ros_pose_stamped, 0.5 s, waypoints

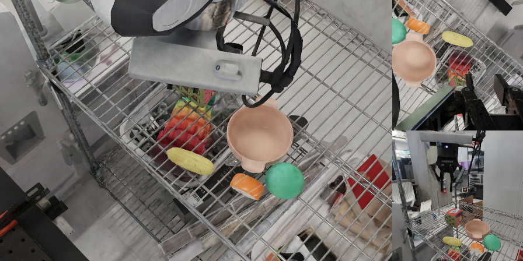R 591 36 260, -5 10 -99, -63 77 11, 32. Camera 338 -246 837, 32 33 -89, 71 -70 0
pose: {position: {x: 0.5911, y: 0.0360, z: 0.2601}, orientation: {x: 0.338, y: -0.940, z: -0.056, w: 0.008}}
gripper: {position: 0.0325}

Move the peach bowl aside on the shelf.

pose: {position: {x: 0.7602, y: -0.0518, z: 0.1384}, orientation: {x: 0.598, y: -0.800, z: -0.040, w: 0.032}}
gripper: {position: 0.0323}
